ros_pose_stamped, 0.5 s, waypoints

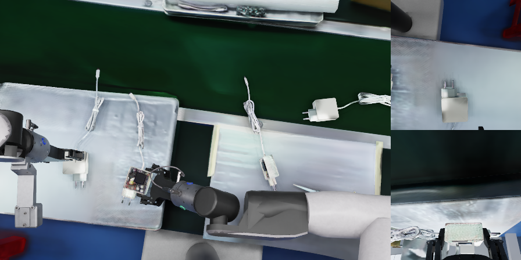R 232 186 79, 13 70 -71, -98 17 0, 59. L 260 386 143, 1 0 -100, -16 99 0, 69. Camera 193 56 981, 21 3 -98, 13 -99 0
right_pose: {position: {x: 0.2321, y: 0.1865, z: 0.0794}, orientation: {x: -0.594, y: 0.707, z: 0.245, w: 0.295}}
right_gripper: {position: 0.0591}
left_pose: {position: {x: 0.2599, y: 0.3862, z: 0.1426}, orientation: {x: -0.081, y: 0.997, z: 0.000, w: 0.004}}
left_gripper: {position: 0.0690}

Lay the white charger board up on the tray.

right_pose: {position: {x: 0.2264, y: 0.1867, z: 0.0604}, orientation: {x: -0.594, y: 0.709, z: 0.245, w: 0.290}}
right_gripper: {position: 0.0704}
left_pose: {position: {x: 0.2588, y: 0.3848, z: 0.1334}, orientation: {x: -0.080, y: 0.997, z: 0.000, w: 0.002}}
left_gripper: {position: 0.0704}
